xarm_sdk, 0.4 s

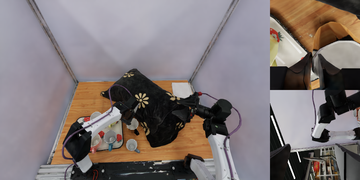R 229 -194 370, 46 89 0, -18 9 -98, 79. L 271 66 96, 26 -14 -96, -51 -86 -1, 13. Camera -66 33 891, 62 -3 -79, -4 -100 1
right.set_servo_cartesian([228.7, -194.2, 370.4, -90.1, 11.4, -27.6])
right.set_gripper_position(793)
left.set_servo_cartesian([270.6, 66.1, 96.4, -179.5, -17.2, -30.7])
left.set_gripper_position(131)

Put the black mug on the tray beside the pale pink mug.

right.set_servo_cartesian([228.7, -194.2, 370.5, -90.1, 11.4, -27.6])
right.set_gripper_position(804)
left.set_servo_cartesian([272.7, 64.7, 117.3, -179.8, -17.8, -29.6])
left.set_gripper_position(0)
